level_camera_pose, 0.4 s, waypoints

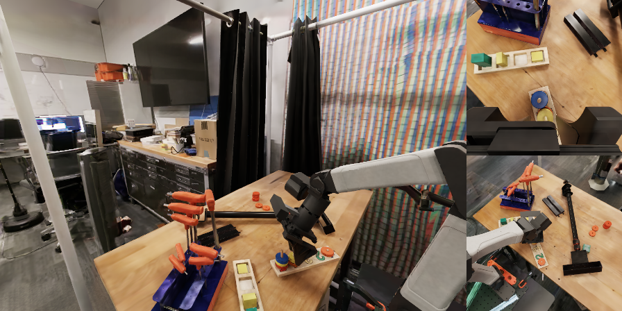R 177 427 473, -50 86 -1, 1 1 100, 54. Camera 470, -1 24 97, 100 2 0
R544607368450586499501501600054

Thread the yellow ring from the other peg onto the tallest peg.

R544607369450587502503499600054
